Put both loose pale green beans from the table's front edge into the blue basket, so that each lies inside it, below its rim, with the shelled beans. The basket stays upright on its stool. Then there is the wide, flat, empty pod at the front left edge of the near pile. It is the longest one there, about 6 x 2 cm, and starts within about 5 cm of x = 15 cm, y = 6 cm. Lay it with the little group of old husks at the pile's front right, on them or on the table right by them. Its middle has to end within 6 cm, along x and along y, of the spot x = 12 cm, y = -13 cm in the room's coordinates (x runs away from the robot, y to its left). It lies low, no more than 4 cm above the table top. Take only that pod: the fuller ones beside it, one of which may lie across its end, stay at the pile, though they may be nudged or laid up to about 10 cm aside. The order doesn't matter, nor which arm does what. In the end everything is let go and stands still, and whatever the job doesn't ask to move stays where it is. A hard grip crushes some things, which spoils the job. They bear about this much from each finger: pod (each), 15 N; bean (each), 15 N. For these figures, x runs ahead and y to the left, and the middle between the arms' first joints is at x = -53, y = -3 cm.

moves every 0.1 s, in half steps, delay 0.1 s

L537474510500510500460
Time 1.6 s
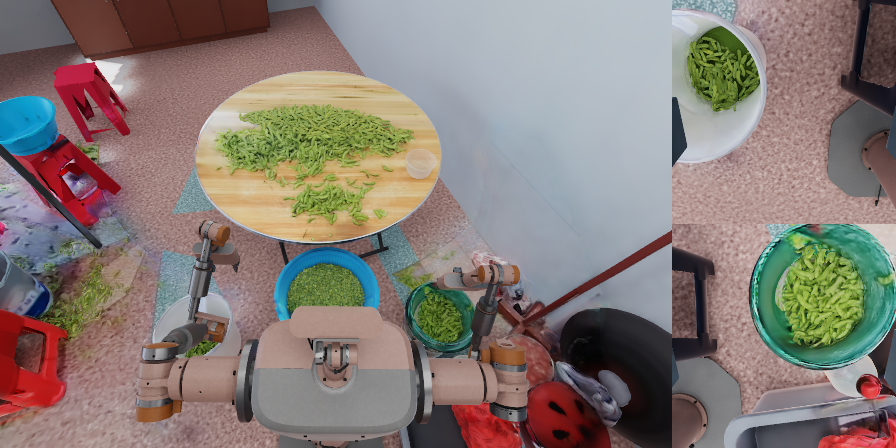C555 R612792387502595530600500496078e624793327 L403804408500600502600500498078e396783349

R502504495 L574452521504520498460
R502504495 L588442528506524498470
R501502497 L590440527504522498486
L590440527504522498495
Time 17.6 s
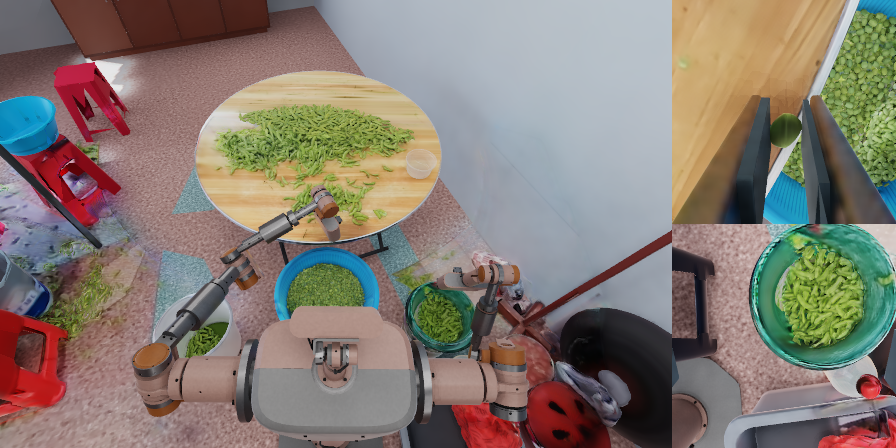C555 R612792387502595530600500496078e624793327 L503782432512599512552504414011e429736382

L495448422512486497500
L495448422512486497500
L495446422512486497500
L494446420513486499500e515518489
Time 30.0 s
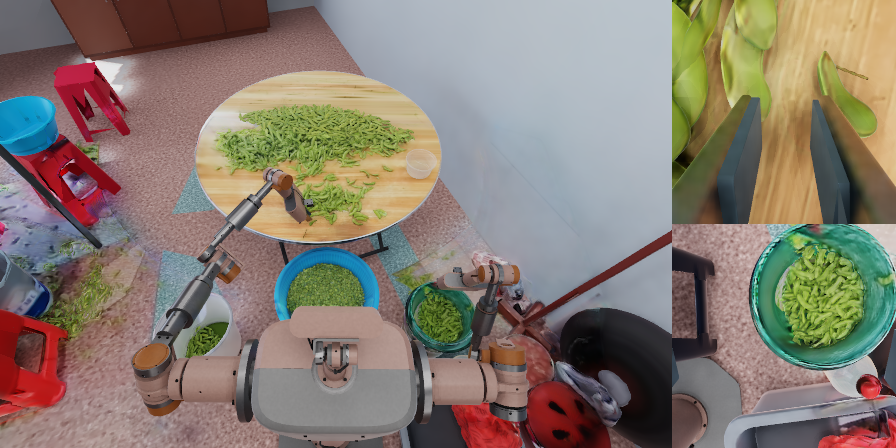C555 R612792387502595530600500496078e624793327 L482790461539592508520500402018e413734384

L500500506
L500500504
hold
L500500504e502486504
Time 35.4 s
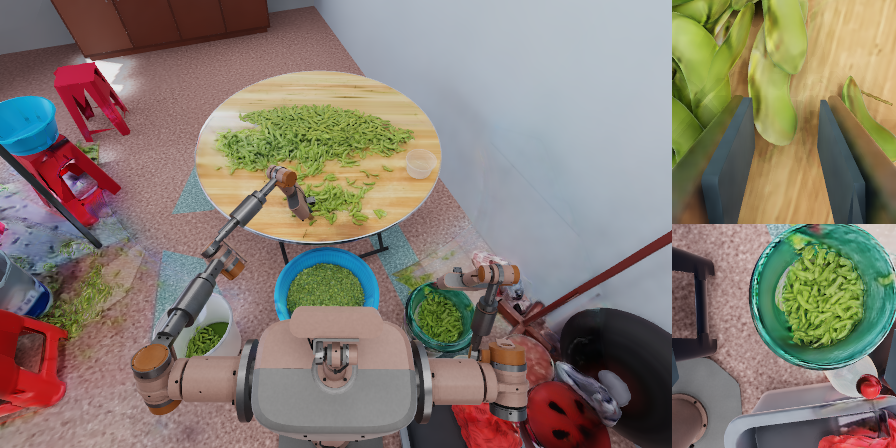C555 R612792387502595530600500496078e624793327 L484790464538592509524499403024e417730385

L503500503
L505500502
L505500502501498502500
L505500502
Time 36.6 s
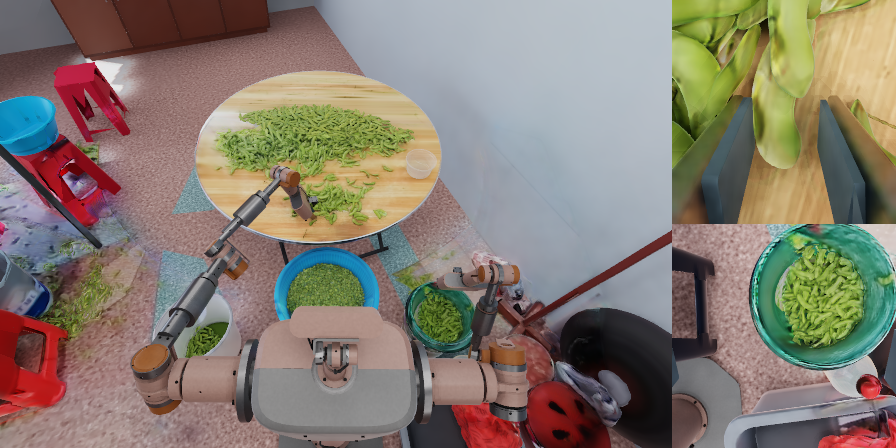C555 R612792387502595530600500496078e624793327 L486791464537592509526499403024e420729385

L501504502
L500500500
L500500500
hold
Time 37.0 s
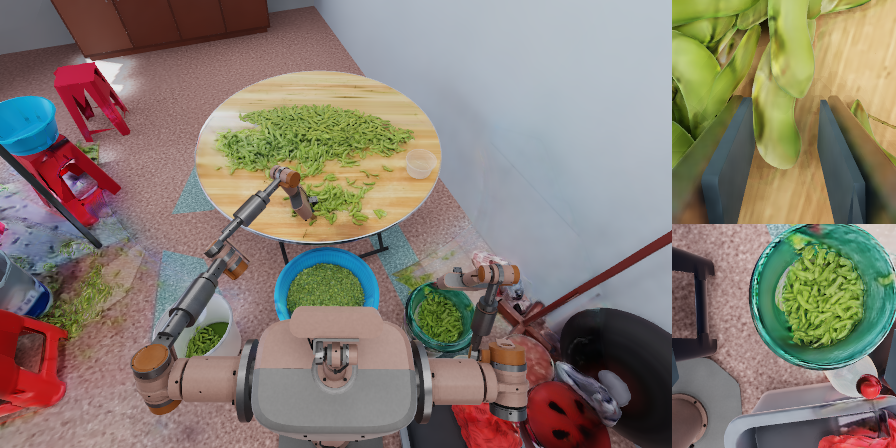C555 R612792387502595530600500496078e624793327 L486791464537592510526500403024e419729385

hold
hold
L501500502500500500489
L501500502500500500489
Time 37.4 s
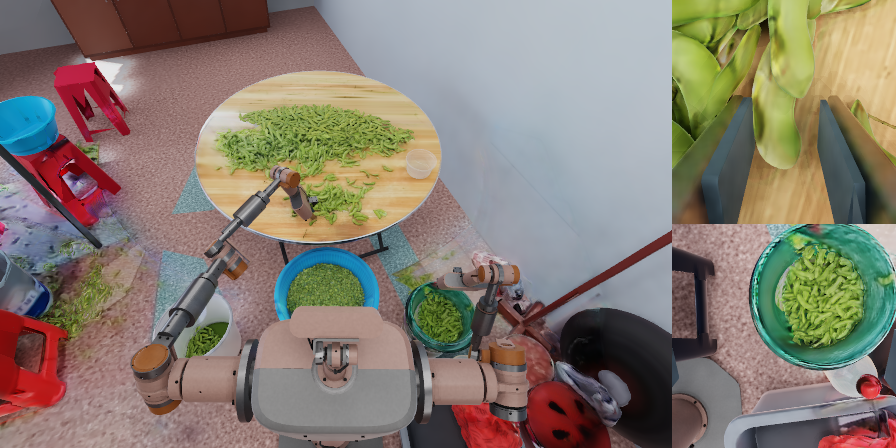C555 R612792387502595530600500496078e624793327 L486791464537592510526500403018e419729385

hold
hold
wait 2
L500490500507500506500
L498482501512500512500
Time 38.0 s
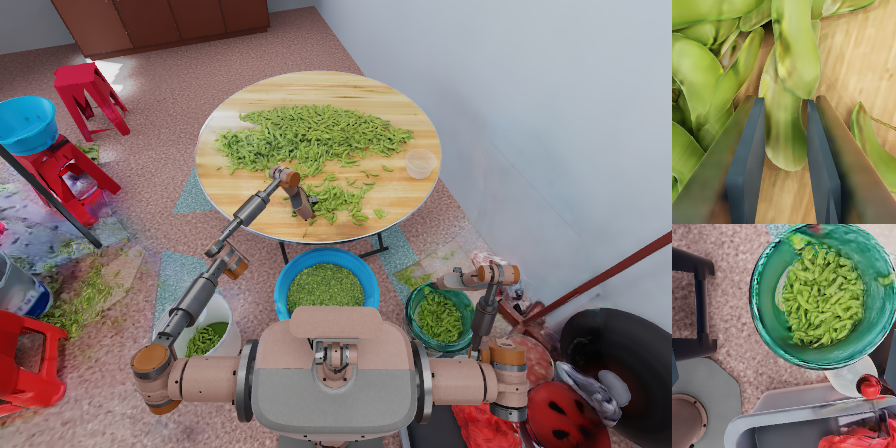C555 R612792387502595530600500496078e624793327 L486790465536593512526502404015e419729385

L498480501521502519500
L498482501528502525500
L499484498529502527500
L500484500527502528500
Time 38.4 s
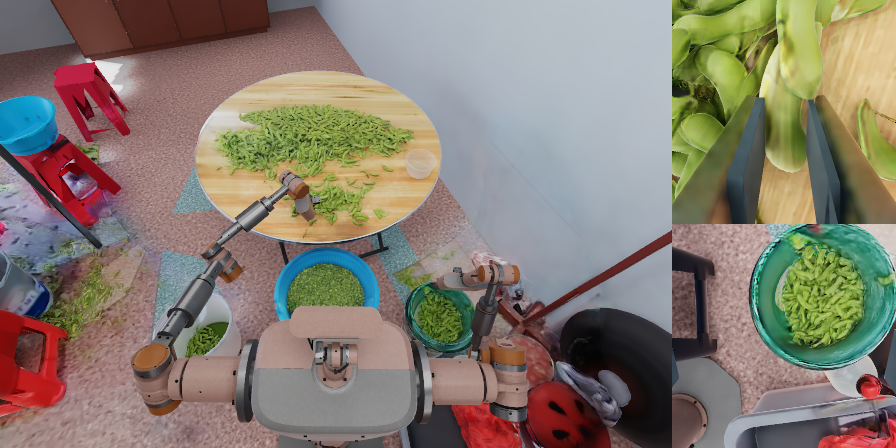C555 R612792387502595530600500496078e624793327 L485786465520594529525523406015e417733384

L500482500527504528500e520528491
L500482500529502527500e527538486
L504480498528500525500
L502478499529502527500
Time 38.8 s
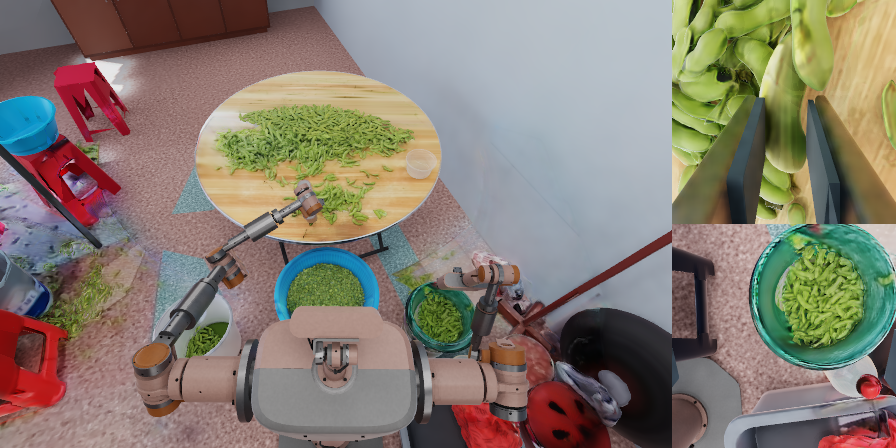C555 R612792387502595530600500496078e624793327 L484782466501588547517547413015e420737383

L502488499515502515500e518518492
Le514518492
hold
hold
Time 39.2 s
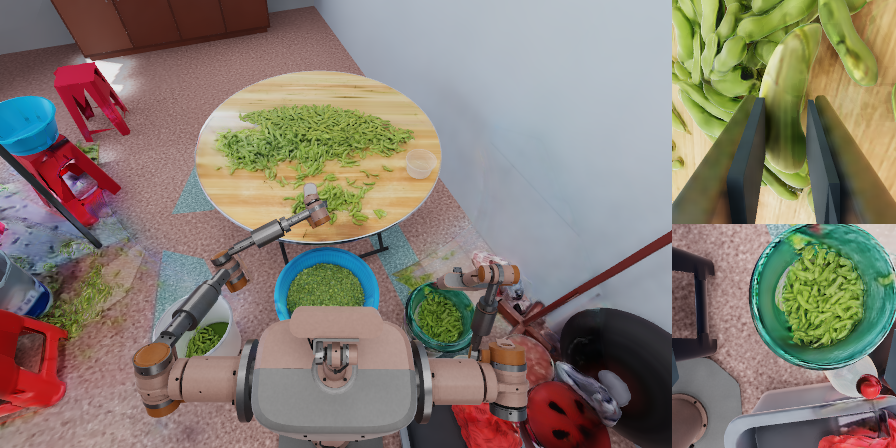C555 R612792387502595530600500496078e624793327 L485780466496584553513553416015e422739382

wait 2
L513502499500498496500e502500499
L546508496500496485500e511498500
L588516487498494470500e521496498
L619520478494490461500e529494496
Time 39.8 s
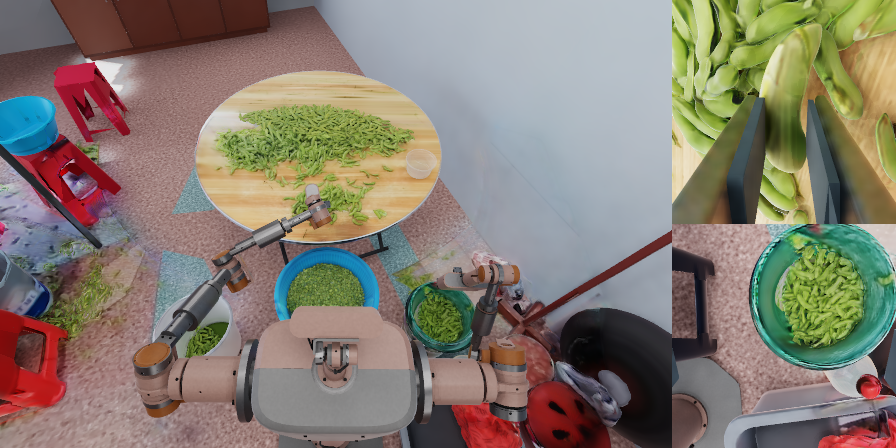C555 R612792387502595530600500496078e624793327 L494782465504585553523551417015e425739382

L632520473492488456500e537492495
L634516467489488455500e535492496
L620512465487488460500e533492495
L594506471489490468500e529492496
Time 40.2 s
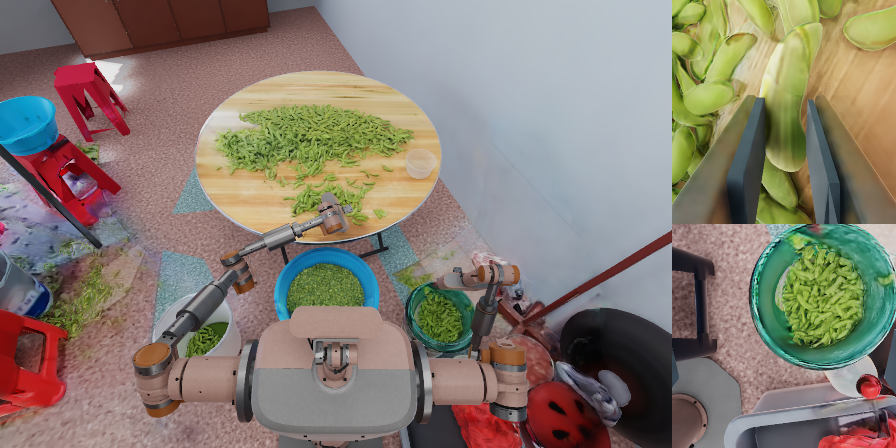C555 R612792387502595530600500496078e624793327 L521786458527584548546533417015e431738381

L558502482494494481500e516496497
L523500493498498494500e506498500
L506500498
hold
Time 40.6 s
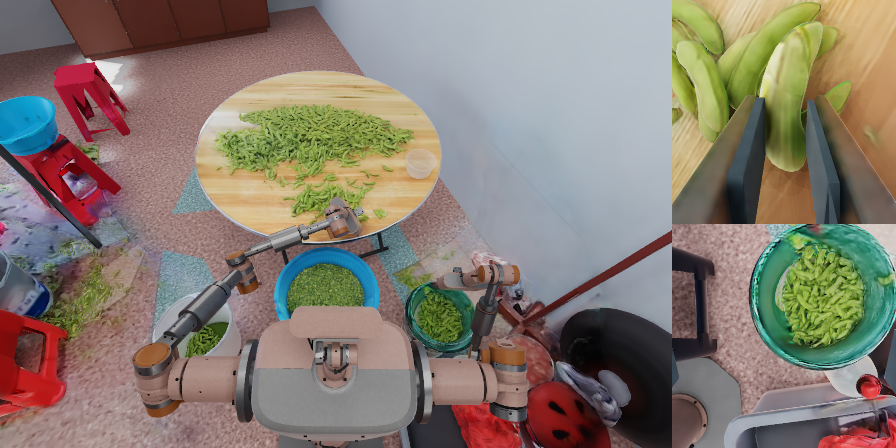C555 R612792387502595530600500496078e624793327 L529787456533582546551526418015e434737380

hold
hold
L500498500500500500510
L500498500500500500510
hold
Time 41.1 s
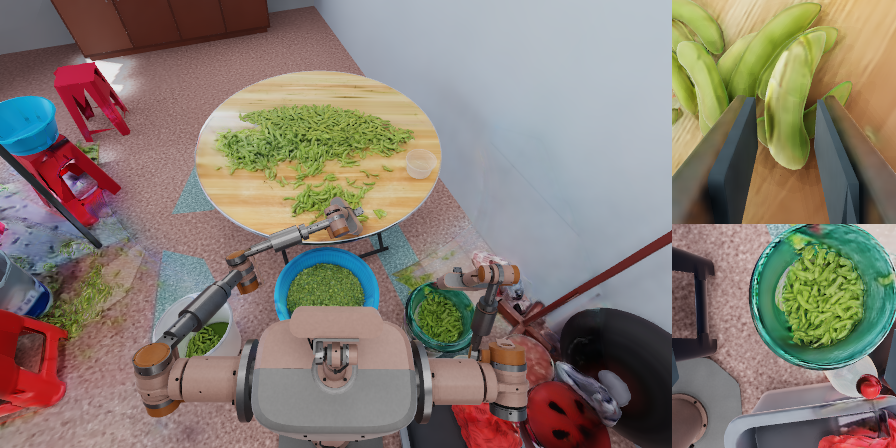C555 R612792387502595530600500496078e624793327 L529786456533582546551526418024e434737381

hold
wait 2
L489472485
L479444472
L478432468e480518500
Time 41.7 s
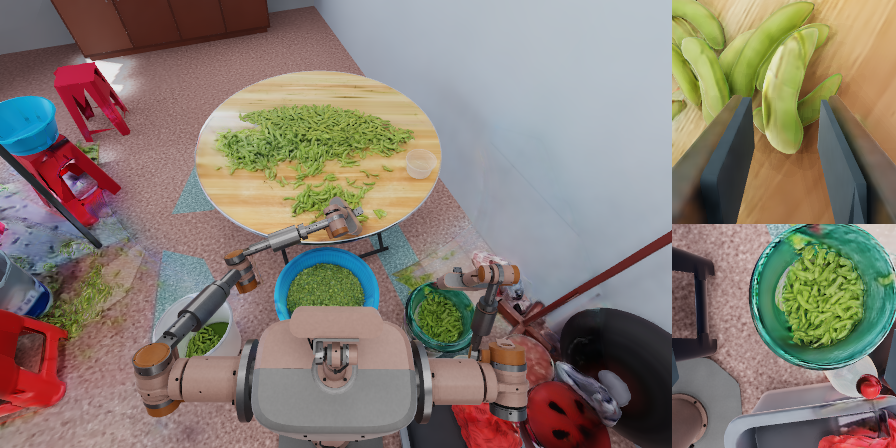C555 R612792387502595530600500496078e624793327 L527781453532583546551526418024e432737381

L476432469e489526494
L478434468
L478434468
L486462482e496506500
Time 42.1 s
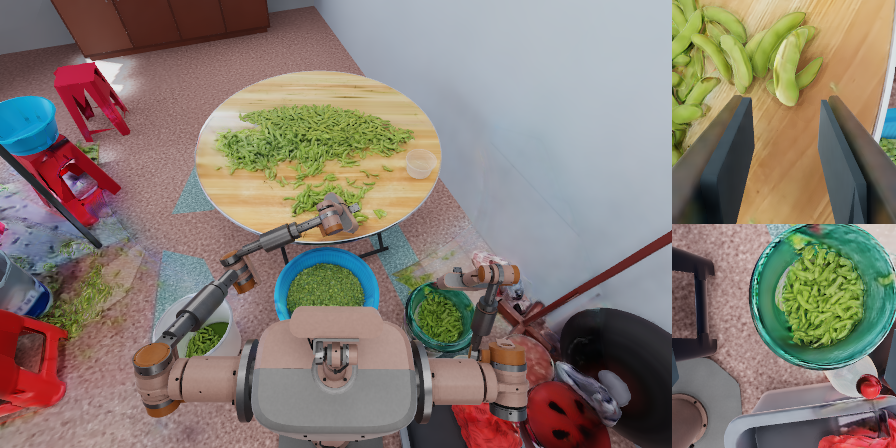C555 R612792387502595530600500496078e624793327 L522767446532583546551526418024e429738381

L498488496e503512497
hold
hold
hold
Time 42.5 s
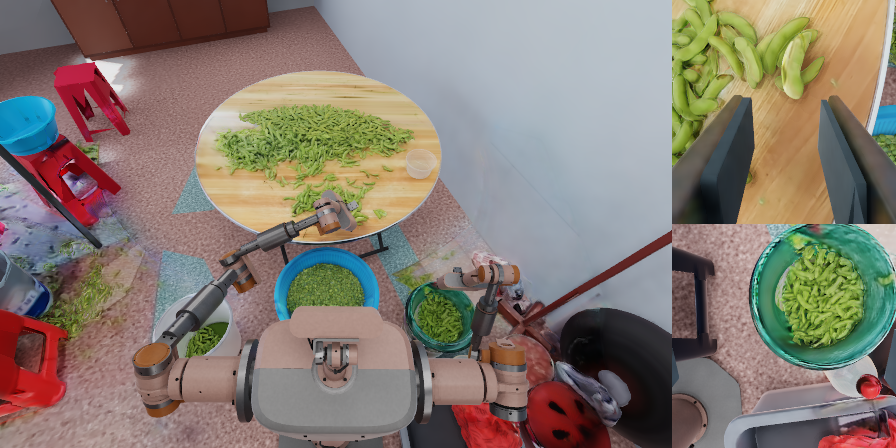C555 R612792387502595530600500496078e624793327 L522765446532582547551527418024e429738381

hold
hold
hold
hold
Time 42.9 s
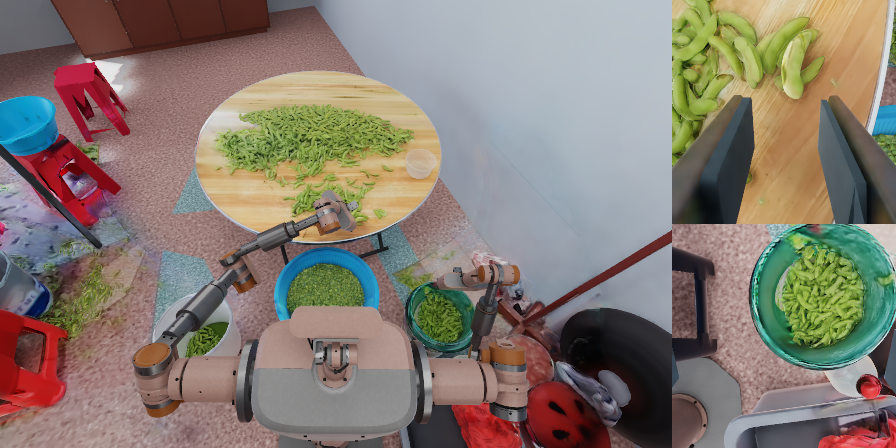C555 R612792387502595530600500496078e624793327 L522765446532582547551527418024e429738381

hold
hold
hold
hold
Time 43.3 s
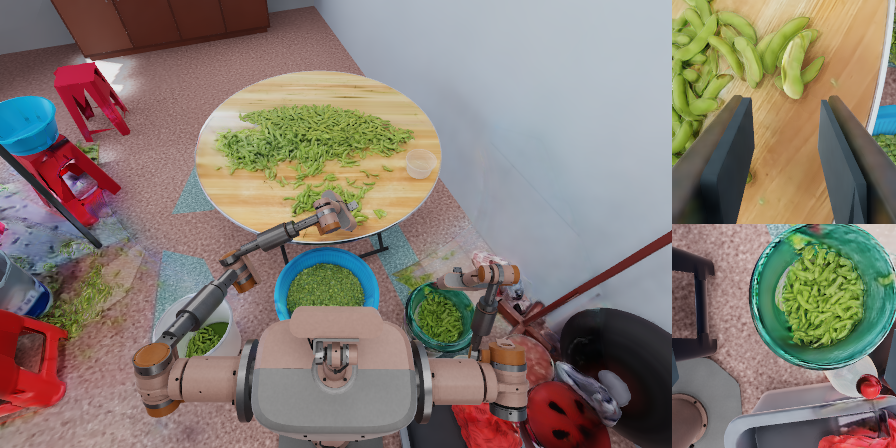C555 R612792387502595530600500496078e624793327 L521765446532582547551527418024e429738381

hold
hold
hold
hold
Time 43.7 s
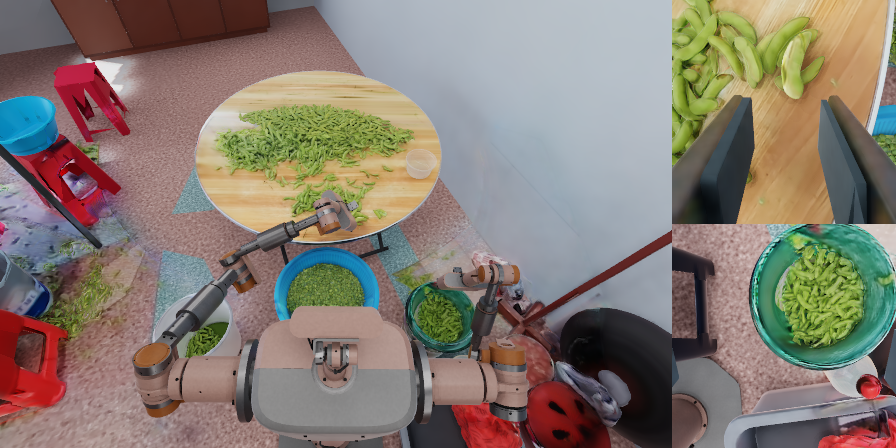C555 R612792387502595530600500496078e624793327 L521765446532582547551527418024e429738381

done
